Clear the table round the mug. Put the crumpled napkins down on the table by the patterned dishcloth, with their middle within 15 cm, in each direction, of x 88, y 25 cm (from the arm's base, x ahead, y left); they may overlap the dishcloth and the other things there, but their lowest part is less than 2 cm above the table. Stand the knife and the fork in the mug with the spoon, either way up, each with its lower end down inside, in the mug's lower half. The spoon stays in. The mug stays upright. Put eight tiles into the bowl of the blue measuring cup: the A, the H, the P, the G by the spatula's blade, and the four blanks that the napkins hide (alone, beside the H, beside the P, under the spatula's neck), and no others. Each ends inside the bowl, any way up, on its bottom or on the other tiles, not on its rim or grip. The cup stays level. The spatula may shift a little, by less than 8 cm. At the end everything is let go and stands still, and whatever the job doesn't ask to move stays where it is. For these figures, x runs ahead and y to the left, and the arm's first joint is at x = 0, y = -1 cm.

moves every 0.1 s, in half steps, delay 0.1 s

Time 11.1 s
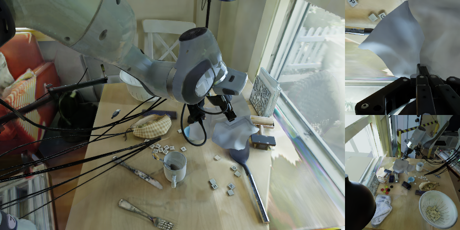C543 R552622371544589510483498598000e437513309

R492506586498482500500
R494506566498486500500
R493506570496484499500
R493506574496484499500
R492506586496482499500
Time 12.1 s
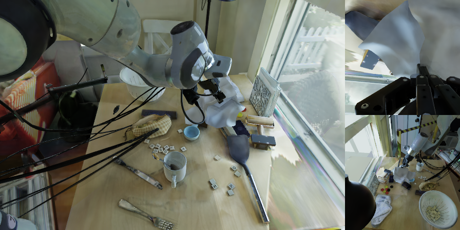C543 R548624399546587518467498594000e439520318

R494508568496486501500
R495508573496484501500
R492508584496482499500
R495506564496486501500
R494508568494486501500
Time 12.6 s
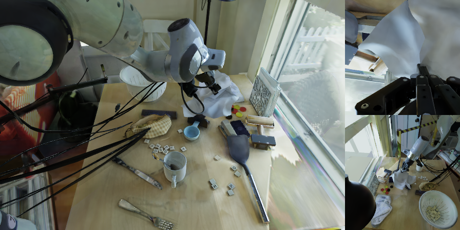C543 R545625414546586523459497591000e441526323

R495508573494484499500
R494506587494482499500
R496506567496486499500
R496512569496486499500
R497518573496484499500
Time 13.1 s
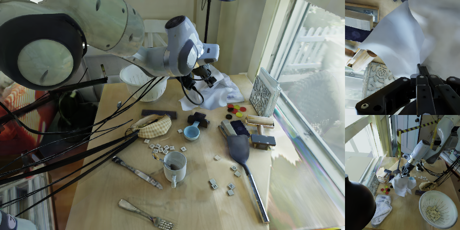C543 R543626428545585527452498588000e441532329

R497522583496482499500
R496534589496482499499
R497546589496484499499
R503540564496488501499
R509548555496492501499
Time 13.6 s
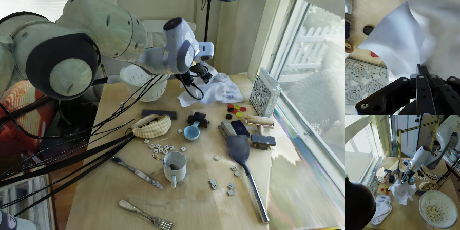C543 R540630442544584530444499583001e443542335

R512552550496496501499
R513540535
R509544533
R511544527
R512544523
